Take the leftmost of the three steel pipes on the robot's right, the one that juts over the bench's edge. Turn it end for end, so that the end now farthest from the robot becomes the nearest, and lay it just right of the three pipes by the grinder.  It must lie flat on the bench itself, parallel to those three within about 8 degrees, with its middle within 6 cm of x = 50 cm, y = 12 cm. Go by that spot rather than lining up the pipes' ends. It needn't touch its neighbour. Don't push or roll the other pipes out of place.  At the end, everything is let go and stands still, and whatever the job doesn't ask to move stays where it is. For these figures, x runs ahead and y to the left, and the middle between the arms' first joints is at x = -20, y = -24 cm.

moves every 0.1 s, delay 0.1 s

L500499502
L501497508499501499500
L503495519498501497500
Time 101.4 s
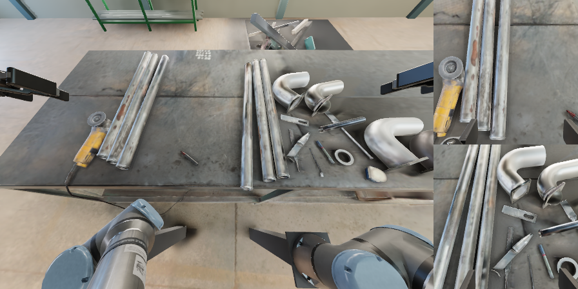C562 R604557318500586551600500501087 L400562318501589546600499499087

L506491532497502495500
L511490547496503494500
L518490563495503492500
L526494579493504491500
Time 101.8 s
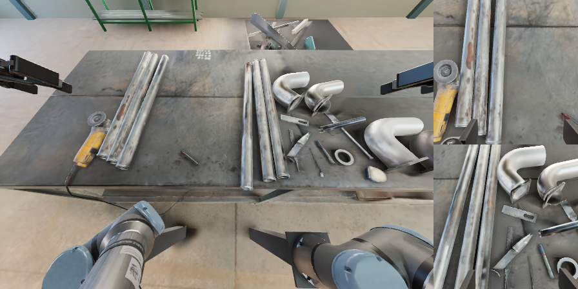C562 R604557318500586551600500501087 L401560325505589544600495497087

L538500594491504490500
L553509608489505490500
L571521619488505491500
L560521594490504493500
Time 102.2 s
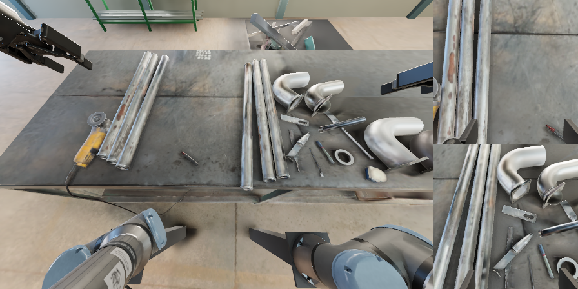C562 R604557318500586551600500501087 L409560346514591538599487495087

L577533598490504494500
L596546599489504494500
L581539578491504496500
L603554583489504496500
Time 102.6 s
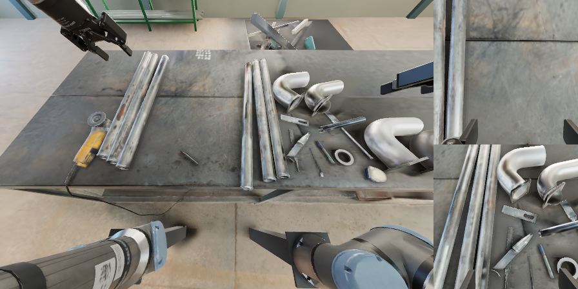C562 R604557318500586551600500501087 L426567370521593529598480493087

L579542559492503498500
L604558563490503498500
L581546546493503499500
L609564549491503499500
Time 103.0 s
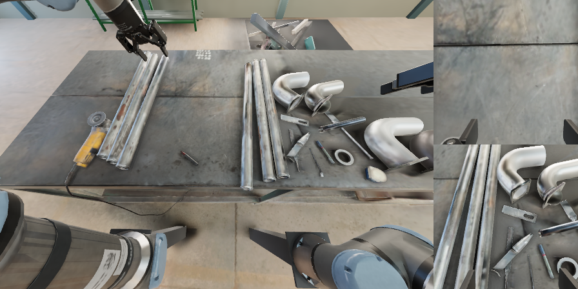C562 R604557318500586551600500501087 L448578387524595521597477491087

L586551535493502500500
L613569536492503500500
L588555525494502500500
L614573522492503501500
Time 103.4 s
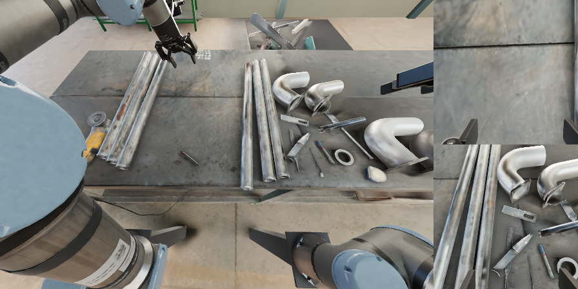C562 R604557318500586551600500501087 L471592397525596514597476491087

L588557515494502501500
L611574510493503502500
L585557505495502501500
L604572499494502502500
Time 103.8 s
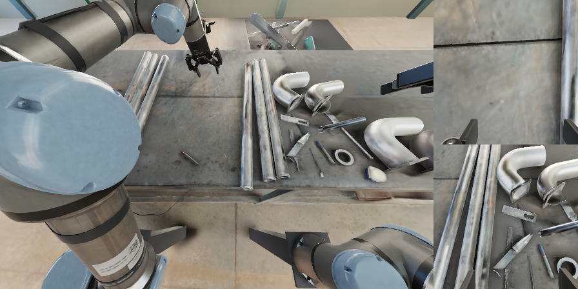C562 R604557318500586551600500501087 L495607402525597508597476490087

L614582490493502502500
L593567490494502502500
L597572484494502503500
L590569480495502503500
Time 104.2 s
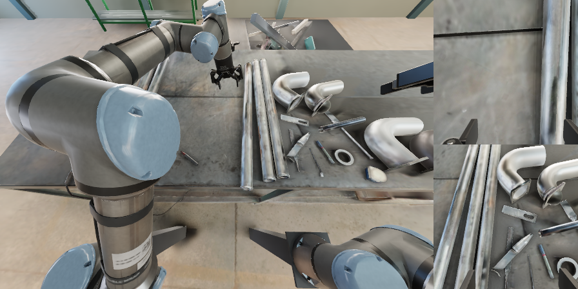C562 R604557318500586551600500501087 L519624401523597502597477490087

L582564478496502503500
L566552481497502502500
L544536486
L526521491
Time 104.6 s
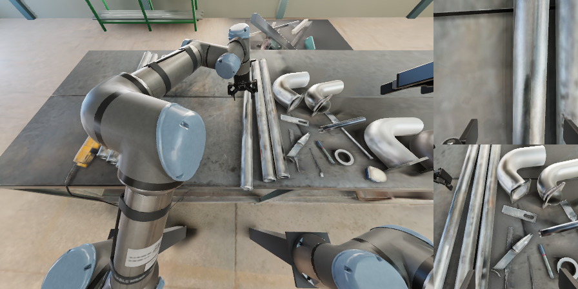C562 R604557318500586551600500501087 L538639396521598498597479489087

L514511496
L507506498
L504503499
L502502500
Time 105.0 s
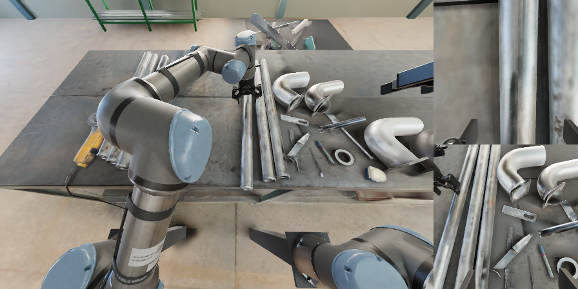C562 R604557318500586551600500501087 L543643394521598497597479489087

hold
hold
hold
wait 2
L501505500500500500482
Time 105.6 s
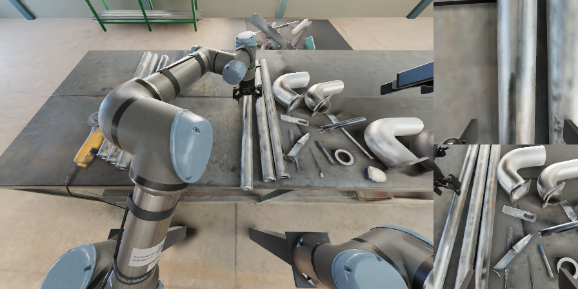C562 R604557318500586551600500501087 L544644395521598497597479488087

L502511500500500500482
L504517500500500500482
L505521500
L505524500500500500489
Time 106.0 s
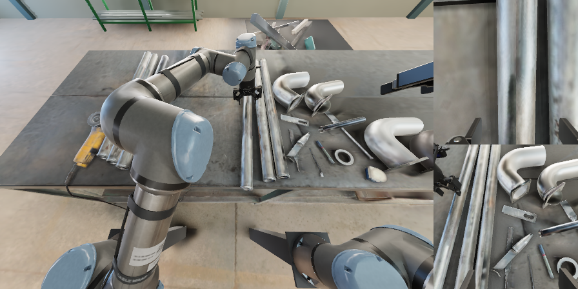C562 R604557318500586551600500501087 L544645395521598497597479488075

L505525500
L505525500
L504523499
L504523499
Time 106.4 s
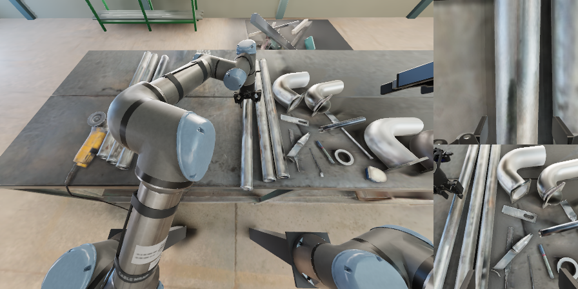C562 R604557318500586551600500501087 L545651395521598498597479488069

L504523499
L505524499
L504520499
L503518498
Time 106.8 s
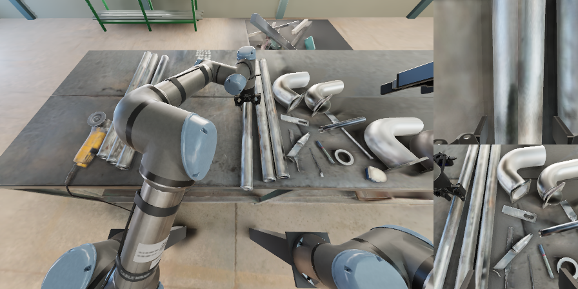C562 R604557318500586551600500501087 L546656395521598498597479488069

L503516498
L502513498
L502511499
L501508499499500500460
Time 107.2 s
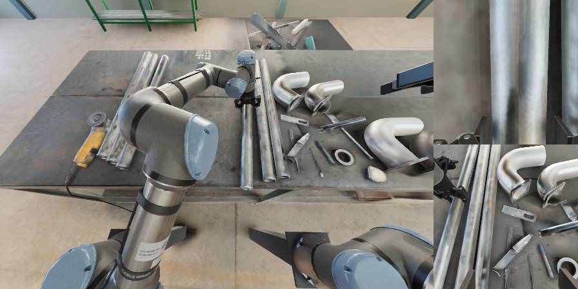C562 R604557318500586551600500501087 L547660395521598498597479488069

L500505499499500500460
L500503499499500500460
hold
L500501499500500500460
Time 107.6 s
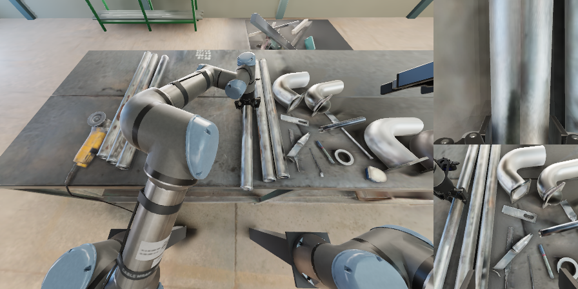C562 R604557318500586551600500501087 L547661395521598497597479488059

L500500499500500500460
L500500499500500500460
L500500500500500500460
hold
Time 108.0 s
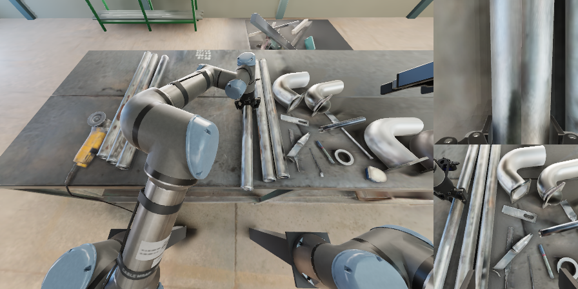C562 R604557318500586551600500501087 L547661395521598497597479489057

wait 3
L498494499
L497488499
L492473500500500502490
L487457500500500503490
L483441502502500506490
L480430504503500508490
L480430504503500509490
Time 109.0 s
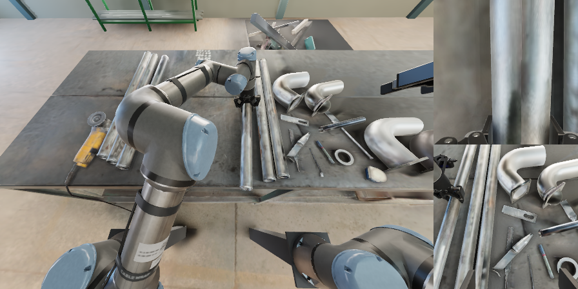C562 R604557318500586551600500501087 L545655394518598496598482489057

L481432503503500510490
L484441502503500511490
L487449502503500511490
L490460502503500510490
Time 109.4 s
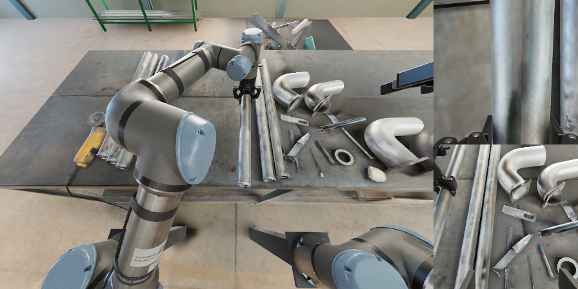C562 R604557318500586551600500501087 L540641394509600497599490488057

L492468502502500509490
L495478502502500507490
L497486501501500504490
L499491501
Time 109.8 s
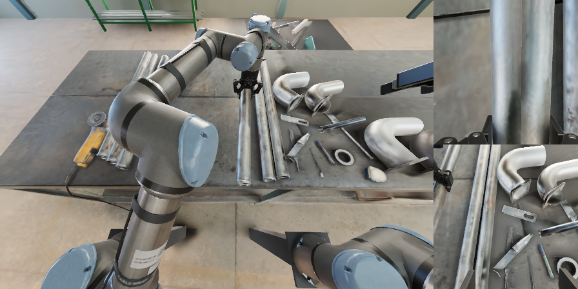C562 R604557318500586551600500501087 L538633395502600498599498488057

L500494501
L500495501
L500496501
L500496501
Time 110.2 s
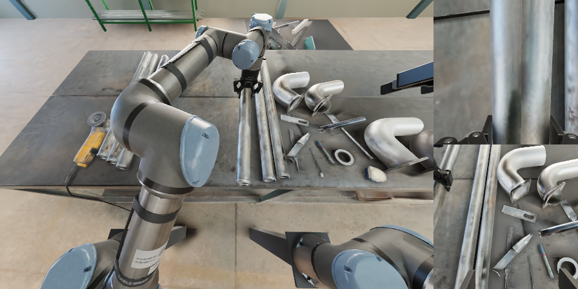C562 R604557318500586551600500501087 L538632395500600498599500488057

L500496501
L499496501
L497496503501497500490
L492497505501494500490
L486499507501489500490
L478501510500484500490
L471502512500480500490
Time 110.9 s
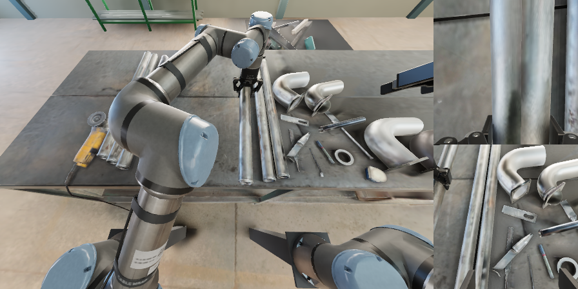C562 R604557318500586551600500501087 L537631396500600500600500492057

L464502515500475500490
L458503516500471500490
L452503518499467500490
L447504519499463500490
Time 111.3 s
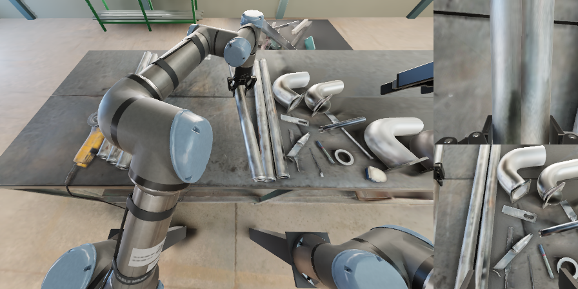C562 R604557318500586551600500501087 L529631399500600500599500512057

L442504519499460500490
L438504519500456500490
L433504518500453500490
L429504518500451500490
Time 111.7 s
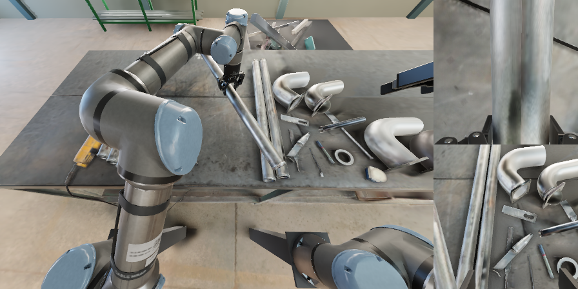C562 R604557318500586551600500501087 L516632403500600500590500543057

L426505516500449500490
L423505515499447500490
L420506512499445500490
L419506510499443500490
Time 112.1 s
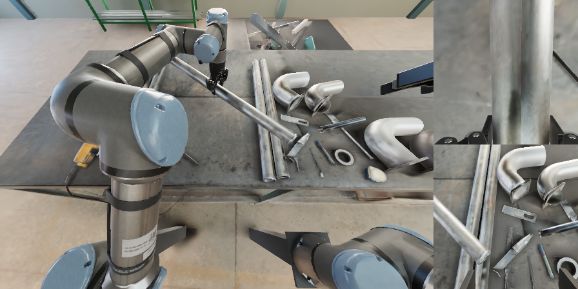C562 R604557318500586551600500501087 L498632408500600500565500576057

L417506507500442500490
L417506505500442500490
L417507502500441500490
L417507499500441500490
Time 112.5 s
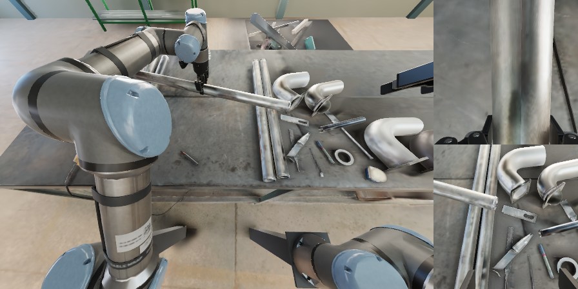C562 R604557318500586551600500501087 L479633410500600500522500597057

L418507497500441500490
L419507494500442500490
L421507492500443500490
L423507489499444499490
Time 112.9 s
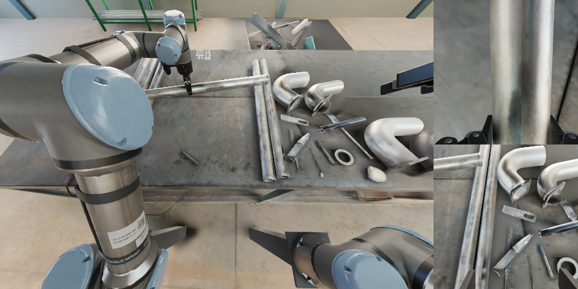C562 R604557318500586551600500501087 L460634409500600501474499597057

L426508487499446499490
L430508485499447499490
L434508484500449499490
L438507483500452500490
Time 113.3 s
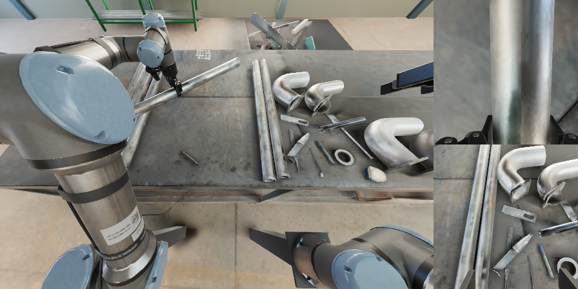C562 R604557318500586551600500501087 L442636407500600500434500575057

L442507483500454500490
L447507483500457500490
L451507483499461500490
L456507483499464500490
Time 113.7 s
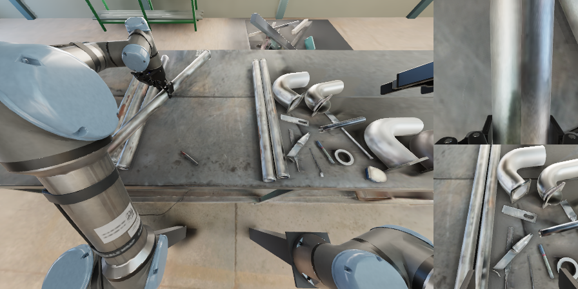C562 R604557318500586551600500501087 L428637403500600501410499544057

L461506484499468500490
L466506486500473500490
L472505488500477500490
L478504490500482499490
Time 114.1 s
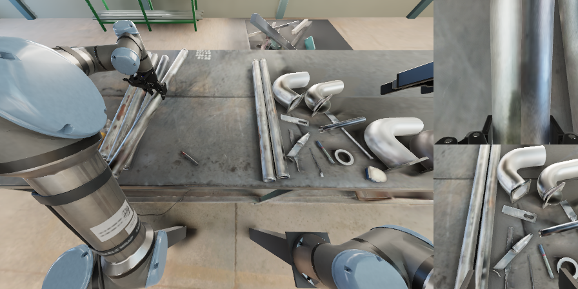C562 R604557318500586551600500501087 L418638399499600500402499518057

L484504492500487499490
L490503494500492499490
L494503496499495499490
L497503498
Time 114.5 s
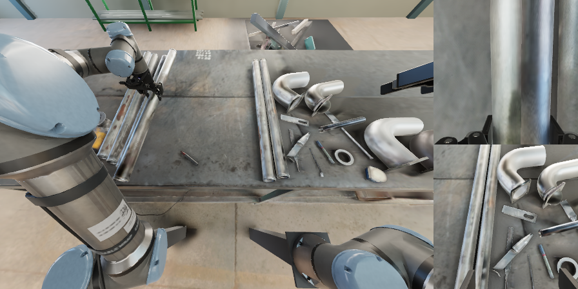C562 R604557318500586551600500501087 L414638398500600501400500506057

L499502498
L499502498
L500502499
L499503499
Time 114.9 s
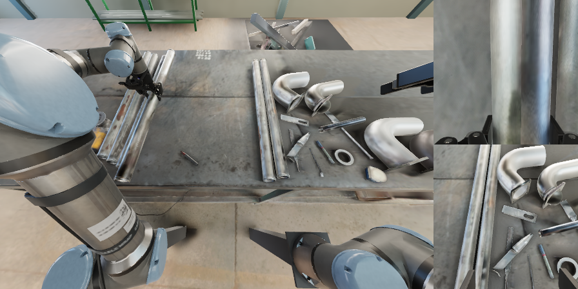C562 R604557318500586551600500501087 L413638397500600500400500505057

L500502500
L500502500
L500502500
hold
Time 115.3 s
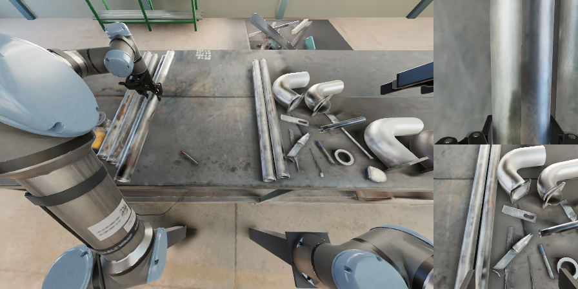C562 R604557318500586551600500501087 L413639397500600500400500504057

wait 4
L500506500
L500512500
L500518500
L500522499
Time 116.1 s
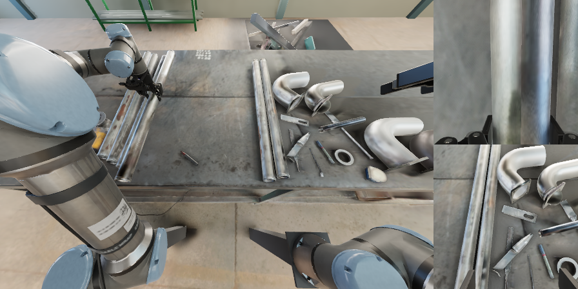C562 R604557318500586551600500501087 L413640397500600500400500504057

L500524499
L500525499
L500525499
L500523499
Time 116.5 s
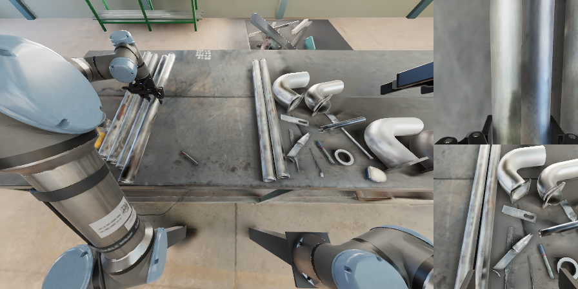C562 R604557318500586551600500501087 L413645397500600500400500504057

L500521499
L500520499
L500518499
L500517499
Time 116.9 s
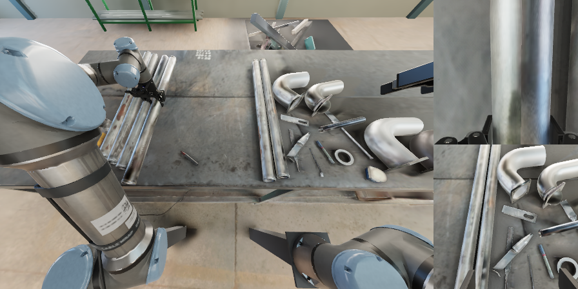C562 R604557318500586551600500501087 L413650397500600500400500504057

L500515499
L500514499
L500513499
L500512499
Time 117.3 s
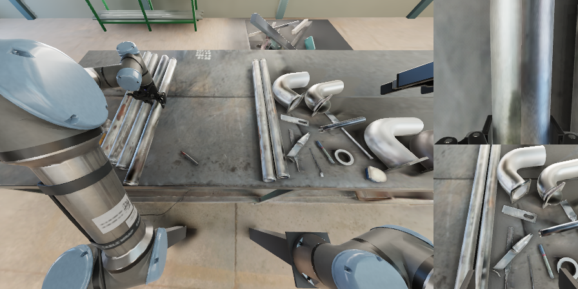C562 R604557318500586551600500501087 L413654397500600500400500504057

L500511499
L500510499
L500509499
L500508499
